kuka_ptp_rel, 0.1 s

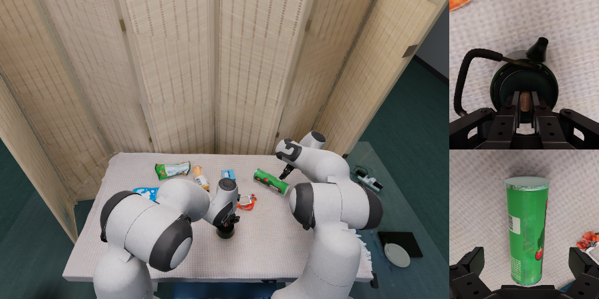R joints -5 23 -6 -111 24 138 54, 641 -325 164, 15 21 -97, -81 59 0, 85. L joints -23 10 -10 -143 3 153 -65, 393 -7 88, 0 0 -100, -28 -96 0, 10. Camera -96 21 1134, 68 -2 -73, -1 -100 2

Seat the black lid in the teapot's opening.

L: PTP_REL {A1 -0.02, A2 -0.08, A3 0.00, A4 -0.02, A5 -0.02, A6 -0.07, A7 -0.01}
L: GRIP(0.1)
